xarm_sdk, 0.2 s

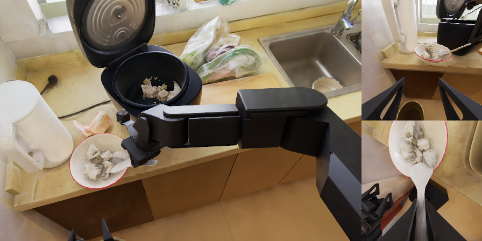R 427 103 141, -6 38 -92, 46 -81 -36, 15. L 307 253 89, 97 7 -24, 7 -100 0, 70. Camera 113 71 773, 54 -15 -83, -27 -96 0
right.set_servo_cartesian([427.0, 103.0, 140.6, -158.5, -7.5, 26.9])
right.set_gripper_position(132)
left.set_servo_cartesian([306.8, 252.6, 89.5, -179.3, -76.0, 3.3])
left.set_gripper_position(595)

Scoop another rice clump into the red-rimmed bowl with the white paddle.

right.set_servo_cartesian([443.2, 119.8, 157.8, -156.2, 0.7, 18.1])
right.set_gripper_position(0)
left.set_servo_cartesian([306.7, 252.7, 89.5, -179.4, -76.1, 3.4])
left.set_gripper_position(599)
